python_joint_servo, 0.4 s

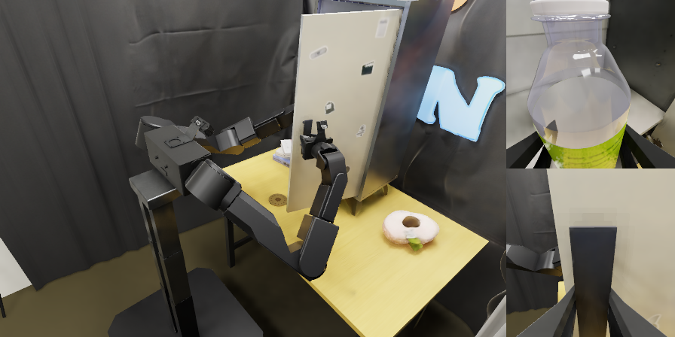R joints -38 45 5 -106 -100 33 58, 507 -202 504, 31 95 0, 95 -31 -1, 29. L joints 67 3 -35 59 33 5 -37, 824 -62 441, 85 -49 -18, -50 -87 1, 58. Torso joints 60. Base. Camera -245 -845 1035, 51 64 -56, 78 -62 0
right.servo_j([-0.667, 0.789, 0.079, -1.852, -1.739, 0.579, 1.007])
right.gripper.move(0.029)
left.servo_j([1.163, 0.052, -0.607, 1.027, 0.568, 0.084, -0.654])
left.gripper.move(0.058)
torso.move(0.060)
base.move(0.000, 0.000, 0.000)

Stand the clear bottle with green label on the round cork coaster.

right.gripper.move(0.000)
left.servo_j([0.988, -0.082, -0.607, 1.462, 0.542, 0.189, -0.847])
left.gripper.move(0.053)
